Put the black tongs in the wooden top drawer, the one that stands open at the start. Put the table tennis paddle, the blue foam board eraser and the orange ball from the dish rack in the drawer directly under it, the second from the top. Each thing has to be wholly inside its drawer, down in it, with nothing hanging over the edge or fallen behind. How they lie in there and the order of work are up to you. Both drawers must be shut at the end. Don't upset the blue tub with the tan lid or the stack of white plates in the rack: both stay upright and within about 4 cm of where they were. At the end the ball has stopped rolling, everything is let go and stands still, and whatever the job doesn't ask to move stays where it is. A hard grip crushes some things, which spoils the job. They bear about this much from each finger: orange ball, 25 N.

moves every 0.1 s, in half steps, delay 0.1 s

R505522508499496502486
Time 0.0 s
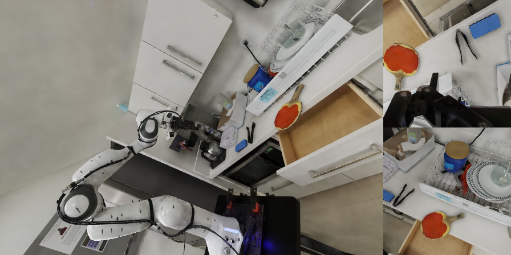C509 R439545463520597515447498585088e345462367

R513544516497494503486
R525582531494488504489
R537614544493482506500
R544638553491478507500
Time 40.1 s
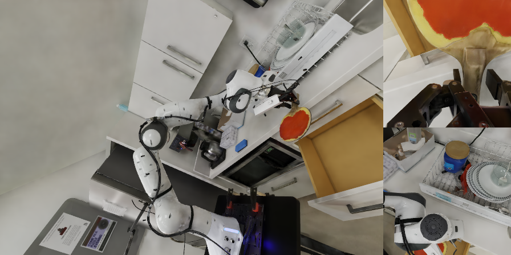C509 R525625429509599511429499571039e423493407

R402488413505422493490
R405488411505422493490
R407488410505424493490
R412492410503424491490
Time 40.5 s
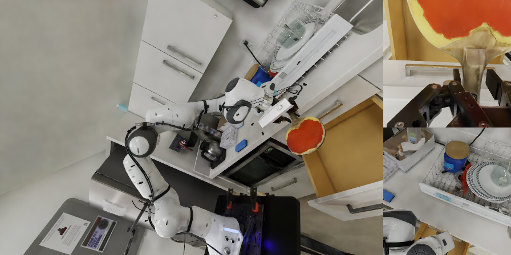C509 R510625416503599515407497537039e420485395

R417494414503424491490
R427516426503424493490
R440536437501424492490
R458574457503424493490
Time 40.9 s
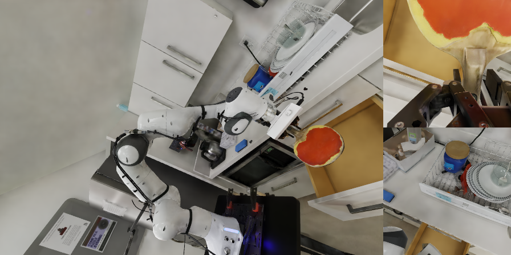C509 R498627403496598517400497497039e417481386

R476604472503424493490e554554458
R496640488503424493490
R512668496503426493490
R526684503505426491490
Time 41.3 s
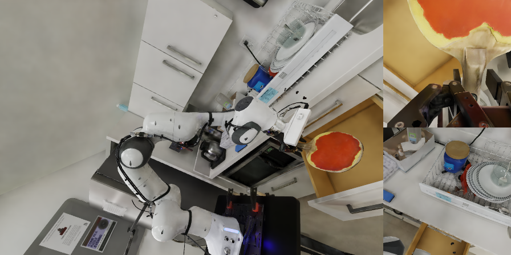C509 R489640397489598514409496458039e422486382

R536690507505426491490
R540696506507432492490
R543700505507436492490
R546702502505454491490
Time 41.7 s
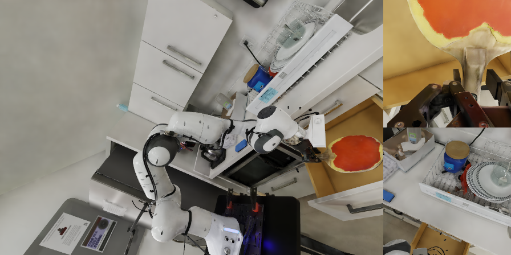C509 R488665397483598510433496426039e434504380

R548706498505470491490
R544694495503486491490e537694480
R543684493503494491490e523686479
R542664496503500491490
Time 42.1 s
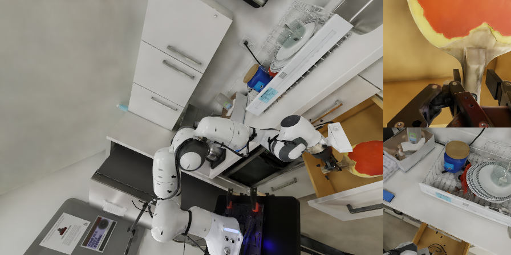C509 R489691396481598507448496415039e442527380

R540650502506506489490
R538628508506506489490
R534612511505506491490
R532594512505506491490
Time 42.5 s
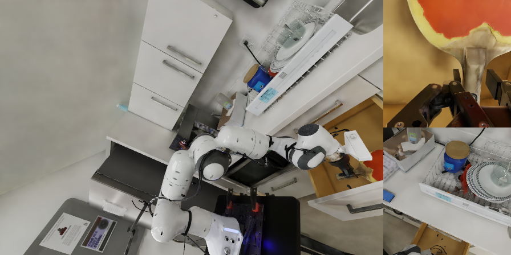C509 R490710395481598507448497414039e443547379

R528584510505504491490
R524570511505504493490
R520562510504504495490
R514546509504504495490
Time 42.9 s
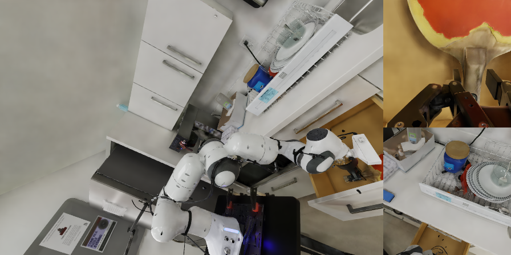C509 R492720395483598508448498415039e441557379

R509532510503504497490
R505522510
R501516509
R498512510503504497520
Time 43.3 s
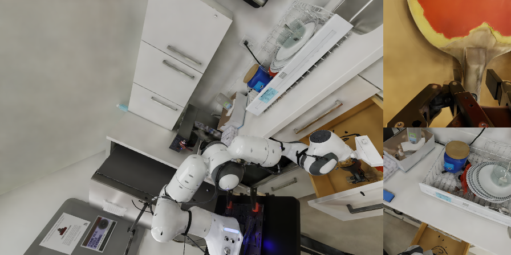C509 R492723395484598508448498415039e440562379

R497512509503504497520
R497512509503504497520
R497512509503504497513
R497512509
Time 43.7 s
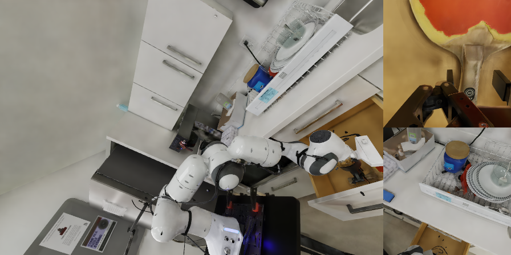C509 R492723395484598508448498415057e440562379

R497512509
R497512507
R500510506
R501508503
